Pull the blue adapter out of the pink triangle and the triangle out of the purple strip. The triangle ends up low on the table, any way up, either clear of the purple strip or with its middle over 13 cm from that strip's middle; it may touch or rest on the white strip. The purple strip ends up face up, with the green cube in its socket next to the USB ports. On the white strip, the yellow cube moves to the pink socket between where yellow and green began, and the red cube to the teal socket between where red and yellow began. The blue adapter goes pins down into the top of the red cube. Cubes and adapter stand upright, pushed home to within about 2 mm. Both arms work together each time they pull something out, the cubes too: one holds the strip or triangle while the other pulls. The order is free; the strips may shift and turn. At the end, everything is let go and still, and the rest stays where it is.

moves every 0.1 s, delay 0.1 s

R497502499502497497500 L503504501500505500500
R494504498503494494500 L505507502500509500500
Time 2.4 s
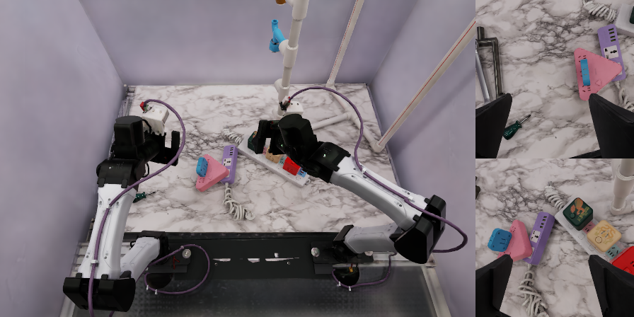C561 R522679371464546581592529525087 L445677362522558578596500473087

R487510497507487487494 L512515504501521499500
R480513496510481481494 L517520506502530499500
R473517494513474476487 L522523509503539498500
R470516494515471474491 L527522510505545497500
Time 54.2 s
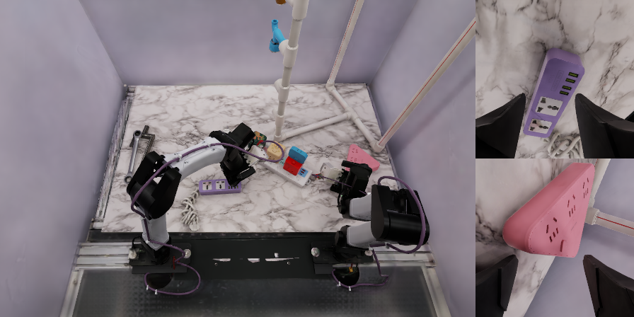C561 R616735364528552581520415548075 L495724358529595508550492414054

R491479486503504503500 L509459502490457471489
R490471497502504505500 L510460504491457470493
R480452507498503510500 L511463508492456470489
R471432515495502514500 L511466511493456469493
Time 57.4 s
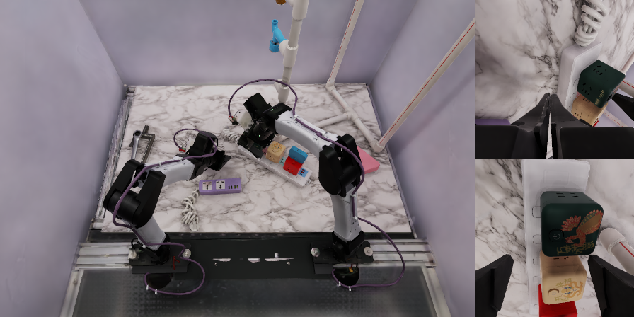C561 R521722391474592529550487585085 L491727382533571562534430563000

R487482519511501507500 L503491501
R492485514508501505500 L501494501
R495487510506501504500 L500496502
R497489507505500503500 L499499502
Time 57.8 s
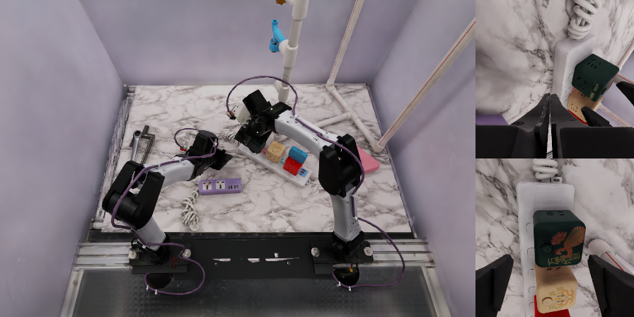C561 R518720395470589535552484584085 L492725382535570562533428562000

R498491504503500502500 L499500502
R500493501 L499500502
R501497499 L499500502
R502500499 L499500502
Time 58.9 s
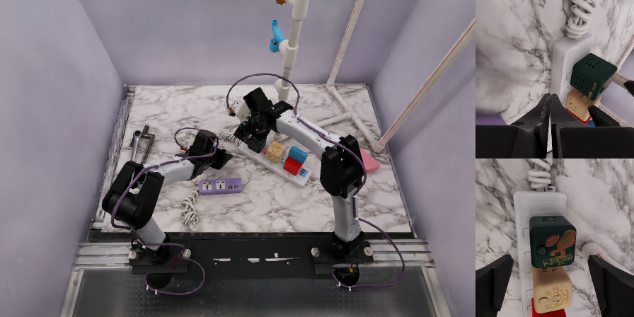C561 R517717396468587539552482583085 L492725382536569563533428561000

R501503499
R501502499
R502509499500501498500
R503515501502503498500
R503523501502503498500
R502530501502503499500
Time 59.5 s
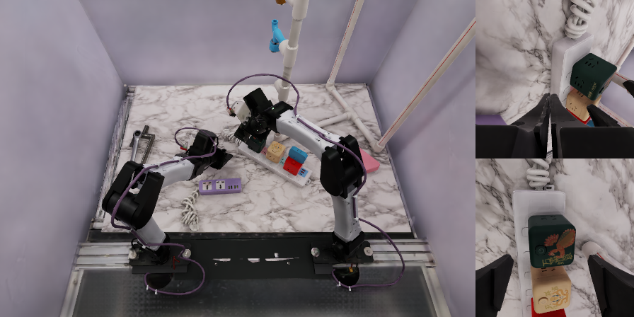C561 R518720396470587539553481583085 L492725382536569563533428561000

R499527501
R496523503502502501500
R492516499500500502496
R489513493498498503500
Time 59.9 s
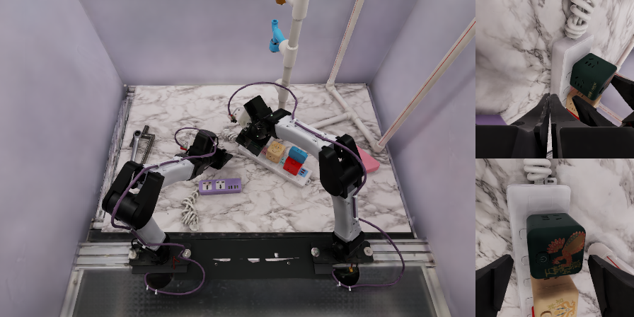C561 R519725396471587540554480582085 L492725382536569563533428561000

R487515486494497504491
R486517481491496505494
R488516482489496506491
R489518481487495507494
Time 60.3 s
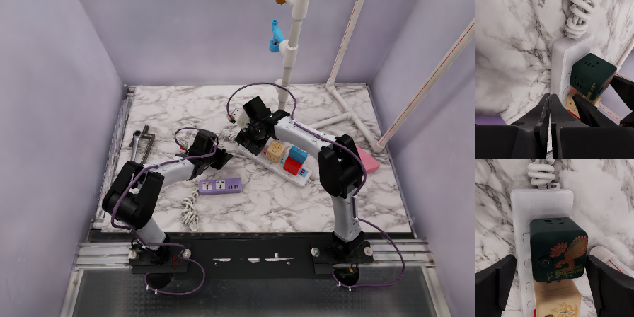C561 R518725395470587540553480583077 L492725382536569563533428561000

R489518481484495508490 L506501508
R488519480482494509493 L512500516
R489519480480494509490 L520500528499501500500
R490521481480494508494 L524500534
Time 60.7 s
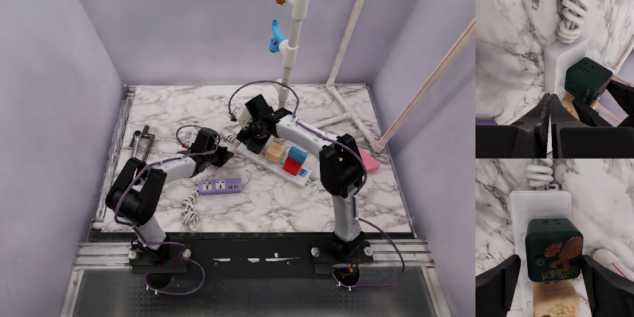C561 R517725395464587534552488584066 L495725387536569563533428561000

R495521489485496505500 L525501531498502500500
R499520495490498502500 L523502526498503500500
R500520494492498501500 L515503511498502501500
R499519494493498500500 L509503501498502501500
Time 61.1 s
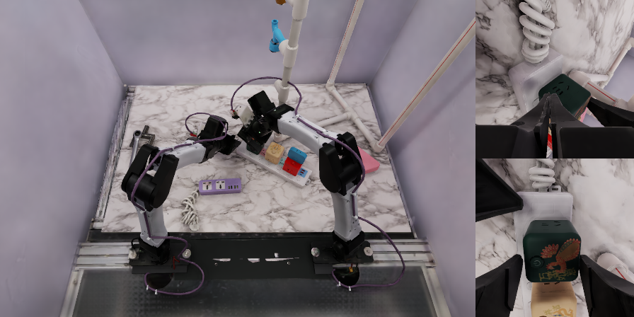C561 R517725395461587530552494585063 L501724399536569563533428560000

R499518494493498500500 L504503494498502501500
R499519494493498500500 L503502494
R499519494493498500500 L503501495
R499519494493498500500 L503501496
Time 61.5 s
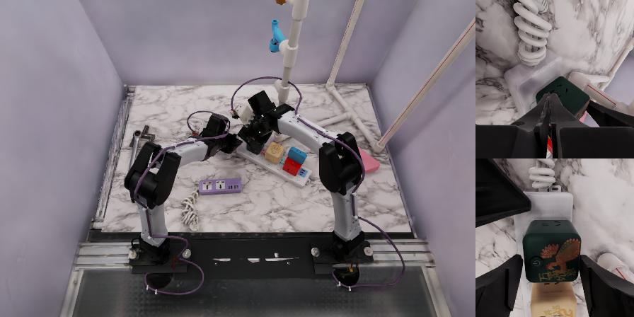C561 R517725395460587529552495585063 L502725398536570562534429561000

R499517493494498500500 L503501496
R499511494495499500500 L502500497
R498504495 L501500498
R498501496
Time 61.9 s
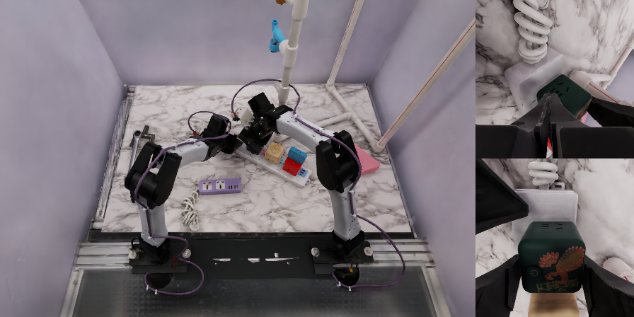C561 R517729395461588526552498586062 L502725398536570561535429561000

R498501496
R498501496
R498501496
R498501497
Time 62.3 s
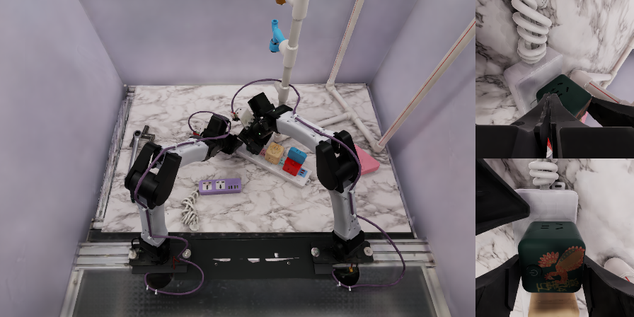C561 R517729394460588525551499586062 L502725398537570561535429561000

R499501497
R499501498
R499501498
R499501498
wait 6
L505502506500498499500
L509504513501497499500
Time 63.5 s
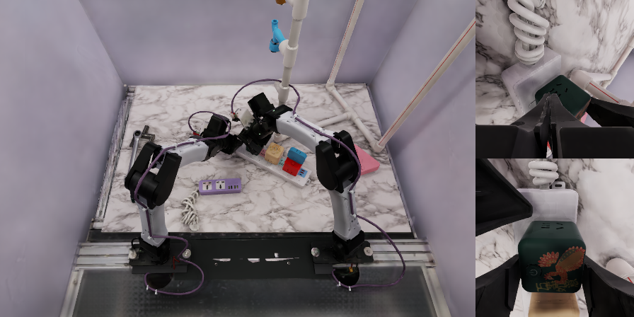C561 R517729393460589524551500586062 L502725398537570561535429561000

L510510514501496499500
L510516516501496499500
L506516515502496499500
L504513516503496498500
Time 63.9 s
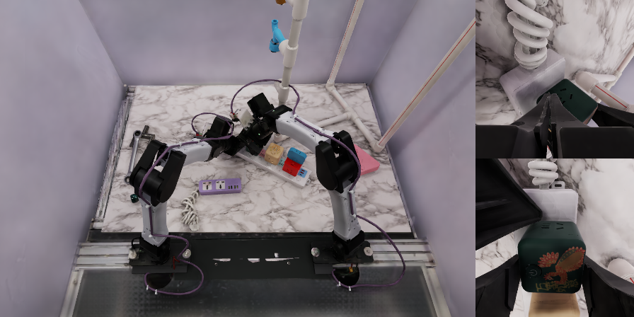C561 R516729393460589523551500586062 L505731398536572559536431563000

L502508514503496499500
L500507511501497500500
L496514504498497502500
L492522499495497505500
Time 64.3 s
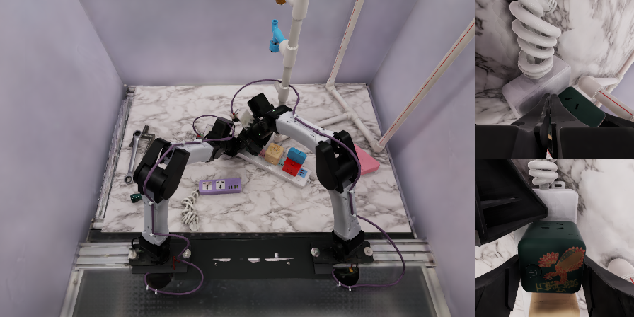C561 R516729393460589523551500586062 L505732399537572559535430562000

R500500503502502500507 L488531492491497507500
R500501505502504499507 L484540486488497510500
R500500506503504499506 L480547481486497512500
R501498508503504500500 L477553476483497513500
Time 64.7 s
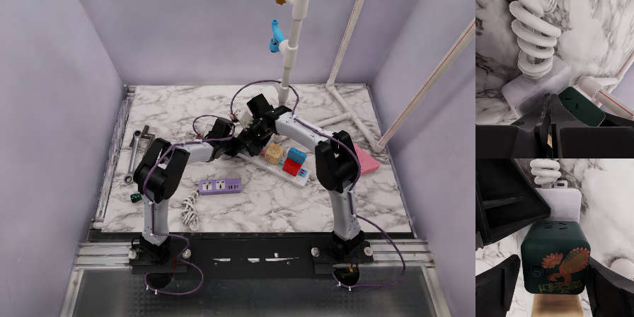C561 R516730393461589523552501585069 L505732399537571559535430562000

R501498508503503500500 L477552476484497513500
R501498508503502499500 L478551477484497513500
R501498508504502499500 L478551478484497513500
R501498508504502499500 L478551478484497513500
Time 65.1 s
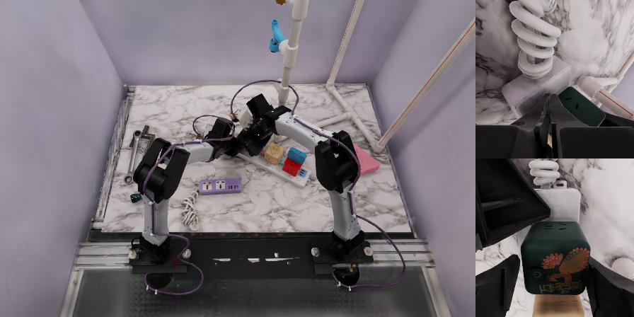C561 R516730393461589523553501585069 L505732399537572559535430562000

R501498508503501500500 L478551478484497513500
R501498507503501500500 L478551478484497513500
R501498507503501500500 L478551478484497513500
R501497507503501500500 L478551478484497513500
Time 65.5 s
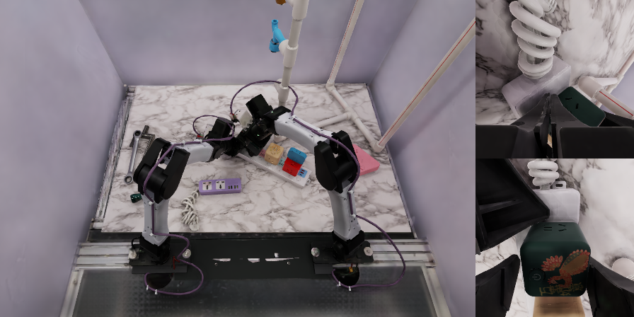C561 R516730393461589524554500584069 L505732399537572559535430562000

R502497506 L478551478484497513500
R502497504 L478551478484497513500
R502497503 L478551478484497513500
R502498502 L478551478484497513500
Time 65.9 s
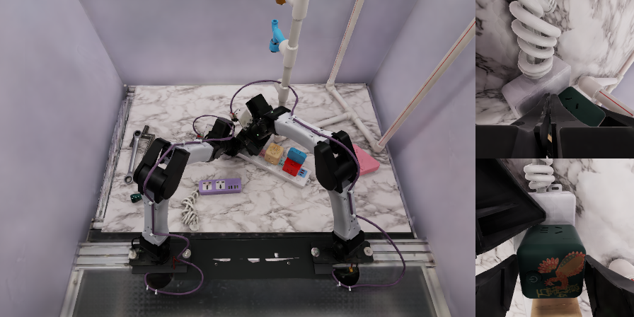C561 R516730394462589526554499584069 L505732399537571559535430562000

R502498502 L478551478484497513500
R501498501 L478551478484497513500
R501498501 L478551478484497513500
R501498501 L478551478484497513500
R501498501 L478551478484497513500
R500498501 L478551478484497513500
L478551478484497513500
R500498500 L478551477484497513500
L478551478484497513500
L478551478484497513500
L478551478484497513500
R500498500 L478551478484497513500
L478551478484497513500
R500498500500499500460 L478551478484497513500
R500498500500499500460 L478551478484497513500
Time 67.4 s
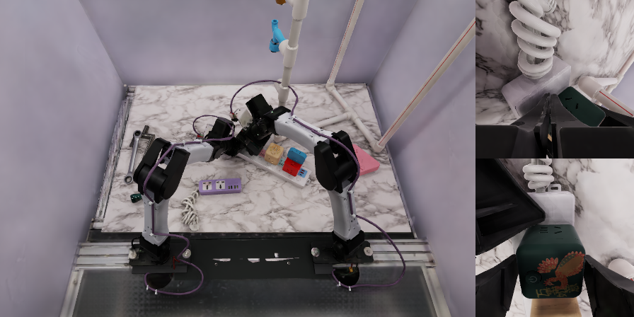C561 R516730394462589526554498584060 L505732399537571559535430562000

R499498500500500500460 L478551477484497513500
R499498499500500501460 L478551477484497513500
R499498499500500501460 L478551477484497513500
R500498499500500501460 L478551477484497513500
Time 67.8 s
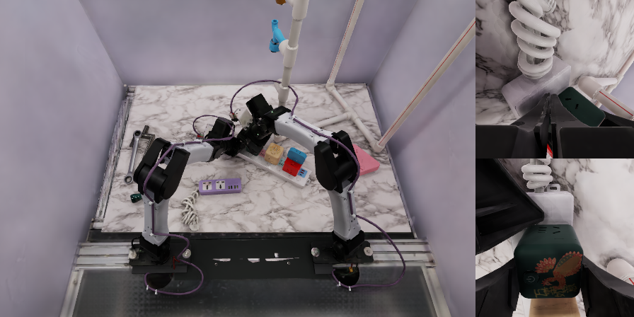C561 R516730394462589526554498584058 L505732399537571559535430562000

R498492500 L478551477484497513500
R497486501501500502490 L478551477484497513500
R496478503502499502490 L478551477484497513500
R496470505503500503490 L478551477484497513500
R495462506504500504490 L478551477484497513500
R493455508506500505490 L477551478485497513500
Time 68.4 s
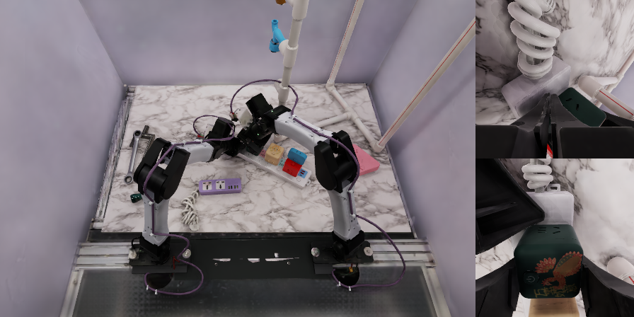C561 R517729394463589525554499584058 L506732398537571559536430562000

R491451510506499505490 L476551479485497513500
R492455509506499505490 L476551479484497513500
R494461507504500503490 L476551479485497513500
R498472502500500501490 L476551479485497513500
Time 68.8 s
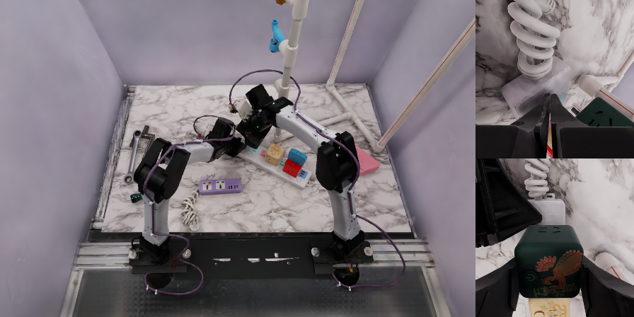C561 R514718398460587530554496584058 L506732398537571559536430562000

R500483498 L476551479485497513500
R501493497 L475551479484497513500
R501502496 L476551478484497513500
R501506496 L476551478485497513500
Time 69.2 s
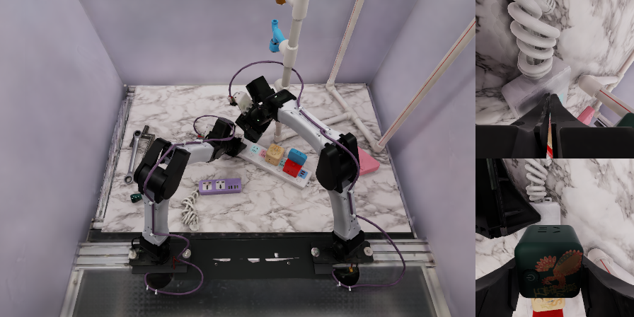C561 R514712398460587530554496584058 L506732398537571559536430562000

R500505498 L476551478484497513500
R499504499 L476551479484497513500
R499504500 L476551479485497513500
R499504500 L476551479485497513500
R499504500 L476551479485497513500
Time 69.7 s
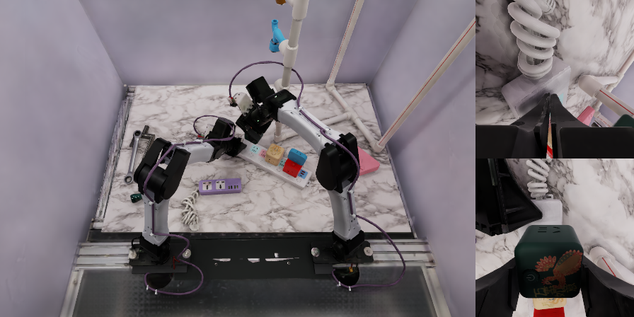C561 R514713397460587529554497584058 L506732398537571559536430562000

R499504500 L476551479484497513500
R499504500 L476551478484497513500
R500504501 L476551479485497513500
R500502501 L476551478485497513500
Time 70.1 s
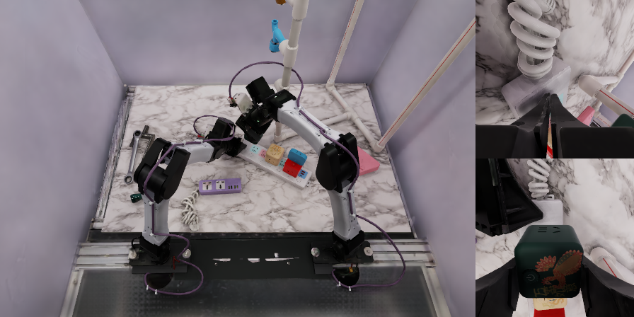C561 R514713397460587528554498584058 L506732398537571559536430562000

L475551479484497513500
L476551479484497513500
L476551478484497513500
L476551478485497513500
L476551478485497513500
L476551479485497513500
L476551479484497513500
L476551478484497513500
L476551479485497513500
L476551479485497513500
L476551479485497513500
L482536488489497509500
L488521497494496506500
R500498499 L494505506499496502500
R501498499 L500491514503496498500
R502497499 L496482512503496499500
R502497499 L492473511503496499500
R496496490500498500490 L477466515503494499500
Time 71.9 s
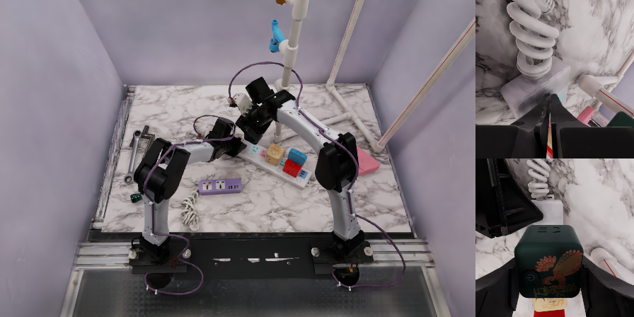C561 R514714397460587528554498584058 L506732398537572559536430562000

R490496482500496499490 L464458519503493499500
R477495465500491499490 L447460529504491498500
R464495447500485499490 L435470535503490499500
R455496432500477498490 L431481535502490499500
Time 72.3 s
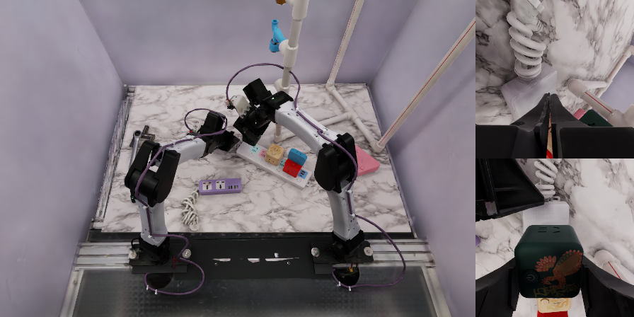C561 R509715391459588524549499587058 L493723404532570563530429564000

R452492429502471499490 L432487533501492500500
R453491432503466500490 L445487528502494500500
R456494433502463499490 L457487525503496500500
R464501440502467499490 L476490516
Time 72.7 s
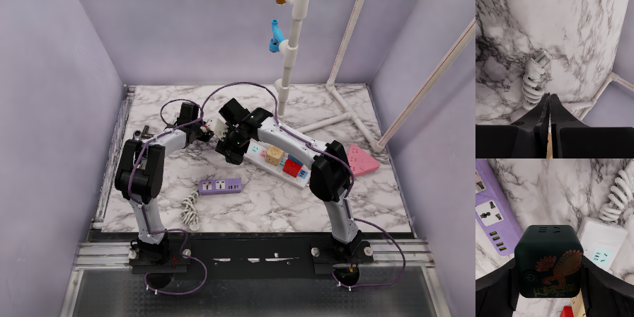C561 R493715371455589511520498598058 L474721413526570566524429566000

R469507445501472498490 L489494509
R479512461501481499490 L496496506
R488518474500489499490 L496496506
R496520487500494498490 L496496507
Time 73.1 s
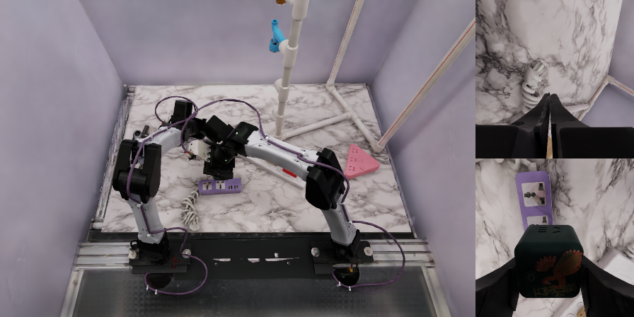C561 R484716357454589502498497600058 L472721413526570566524429566000

R500518494500497498490 L496496507
R499512496 L496497507
R499512496 L495500505
R500512495 L497502502
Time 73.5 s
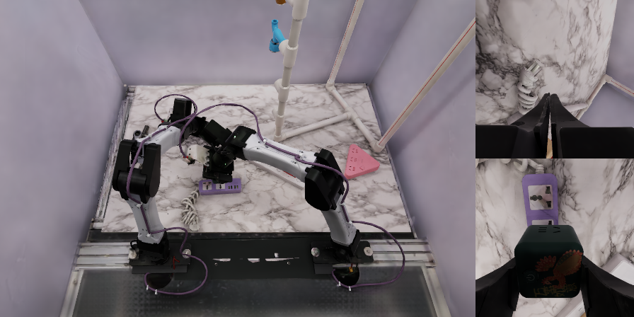C561 R483718357454589501497497600058 L472719415526569568524427565000

R501512495 L499504500
R501512495 L500503500
R501512494
R501510495
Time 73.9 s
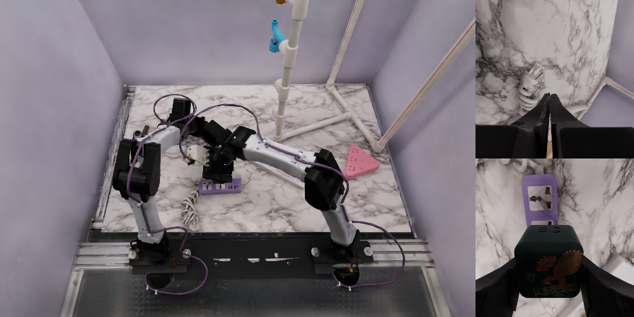C561 R484719356454589501496497600058 L471720415526570567524428565000

R500507497
R500503499
hold
hold
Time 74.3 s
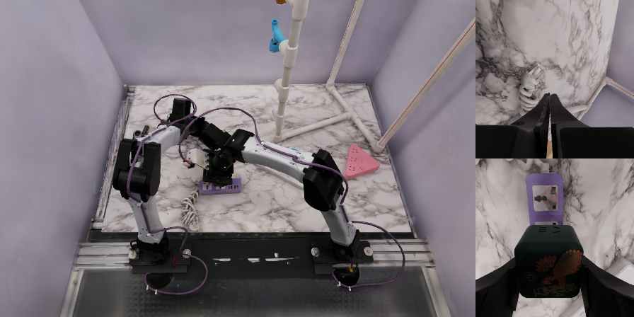C561 R484721355455589500495497600058 L471720415526570567524428565000

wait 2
R500502501499500501490
R499505501498499502490
R498507501497499503490
R497508501496499504490
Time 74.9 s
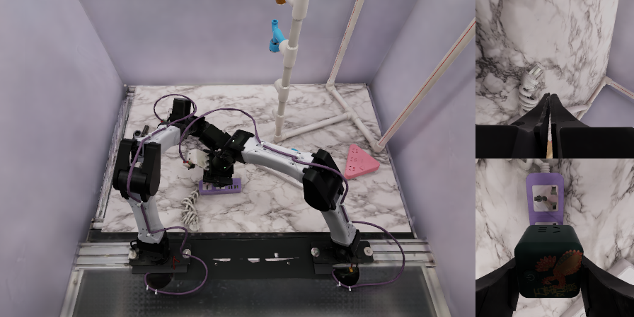C561 R483722355455589499494498600058 L471720415526570567524428565000

R497506501497499504490
R497503501497499503490
R499500502498500503490
R499499503498500502490
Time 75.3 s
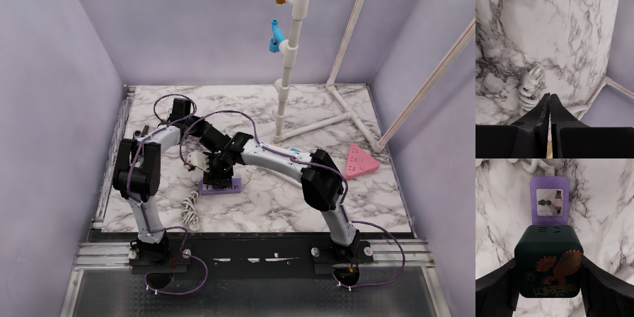C561 R483724354453588497492499600058 L471720415526570567524428565000

R499498503
R500498503
R500498502
R499498501
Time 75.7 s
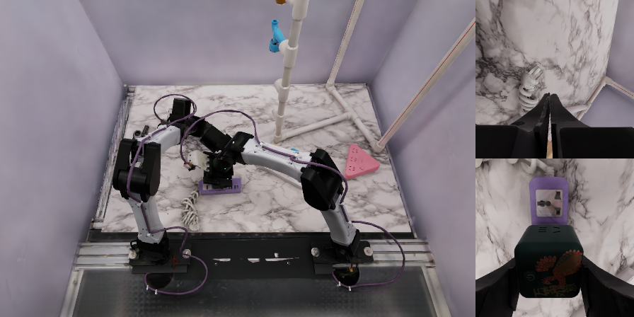C561 R483724355453588496493500600058 L471720415526570567524428565000

R499497500
R498497500
R499497500
R499498501
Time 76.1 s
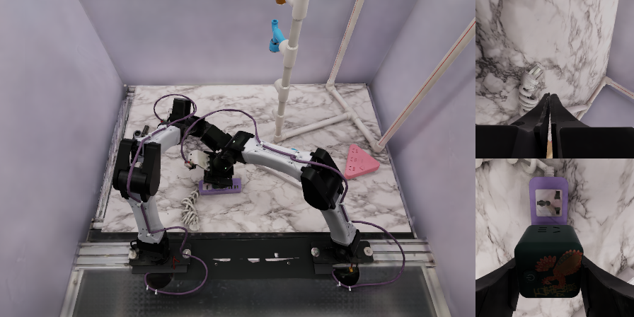C561 R483724355452588496493501600058 L471720415526570567524428565000

R499497501
R499498501
hold
hold
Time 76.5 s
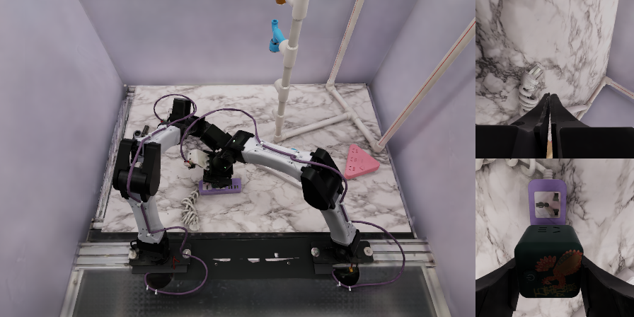C561 R482723355451587496493500600058 L471720415526570567524428565000

hold
R501501499
hold
R502501500
R503502502
R503502502
R503501502
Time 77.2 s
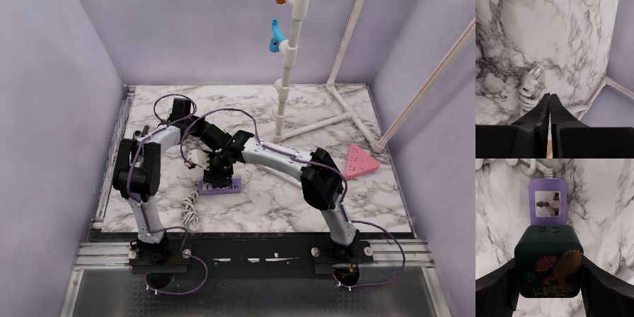C561 R482723355452588496492500600058 L471720415526570567524428565000

R502501501
R502501501
R502501500
R502501500
R502501500
R501502500
R501501499
R501501499
R501501499
R501501499
R501502499
hold
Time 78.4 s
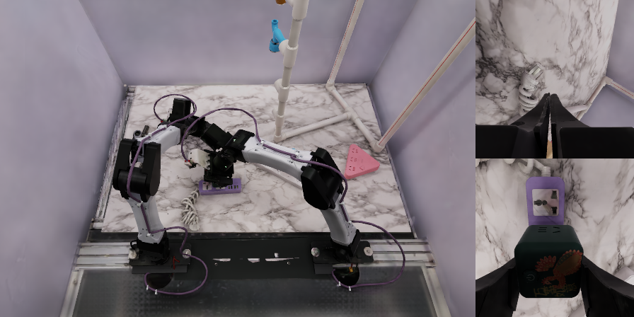C561 R483724355452588496493501600058 L471720415526570567524428565000

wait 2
R499498500
R499498500
R499498501
R499498500
R499498501
R499498501
R499498500
hold
R499498500
R498498500
R497498500
R498498500
R498498501
R498498501
R498498501
R498498501
R498498501
R498498501
R498498501
R499498501
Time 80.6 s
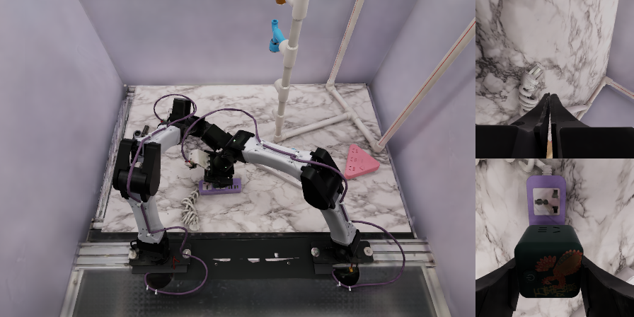C561 R483724355452588496493501600058 L471720415526570567524428565000

hold
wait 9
R501509500499500499490
R501516499498500497490
R501517499498500497490
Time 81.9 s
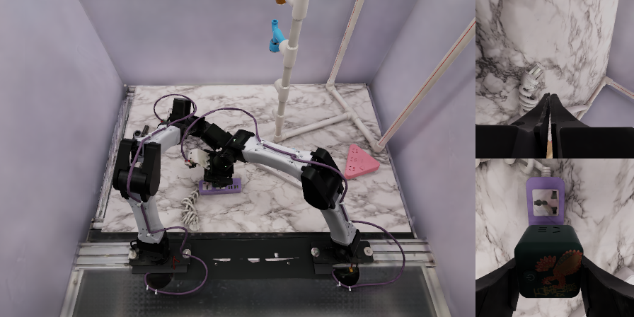C561 R483724356452588496493501600058 L471720415526570567524428565000

R501517499498500497490
R501513499500500500490
R500509498502500503490
R503512496501500501490
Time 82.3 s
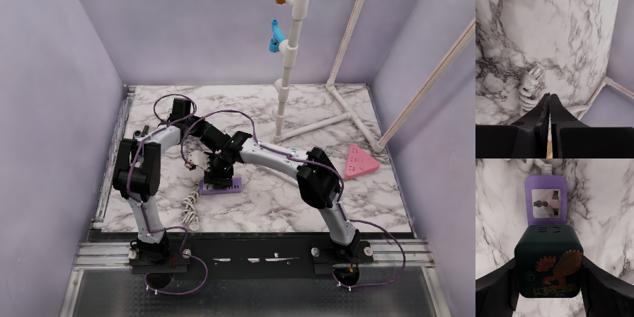C561 R483728355454588495493502600058 L471720415526570567524428565000

R506512495500500499490
R506509496
R506509496
R506508496
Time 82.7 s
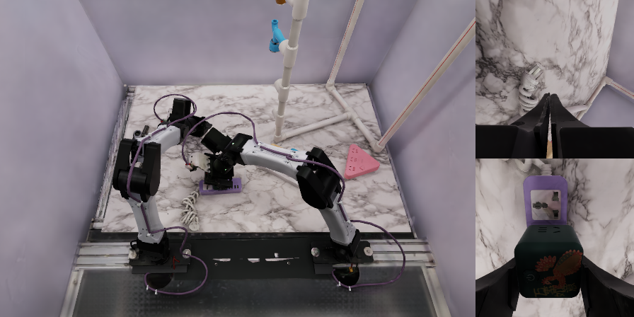C561 R483729355453588495493502600058 L471720415526570567524428565000

R506509496
R506508496
R506508496
R506508497
R506508497
